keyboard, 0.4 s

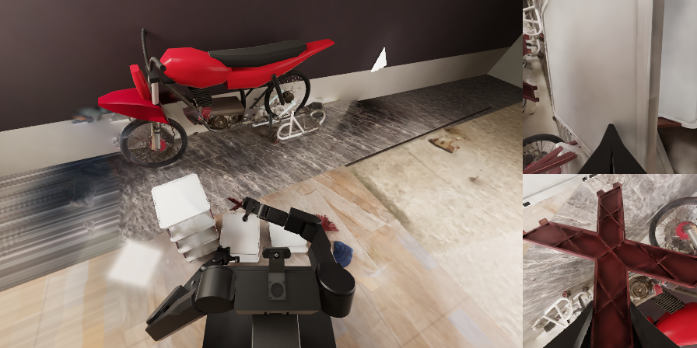R -76 1066 670, -44 57 70, -80 -60 -2, 31. L -177 1227 426, 25 62 75, -5 78 -63, 0. Camera 1420, 2 77 64, 100 -2 0

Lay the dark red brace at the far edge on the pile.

R> d3 x31 L> r1 w1
